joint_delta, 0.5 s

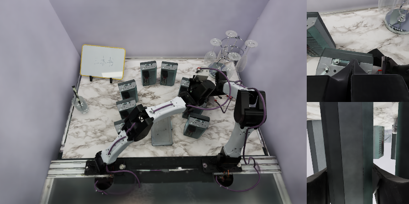R joints -4 113 70 -30 -50 113, 413 -176 95, 24 75 -61, -95 31 1, 59. L joints -61 135 120 -8 -51 -19, 412 -178 188, 96 -14 -25, -14 -99 -2, 0. Camera -146 61 940, 50 -1 -87, -2 -100 1

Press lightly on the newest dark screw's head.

R500500500500500500489 L499499505494501500500
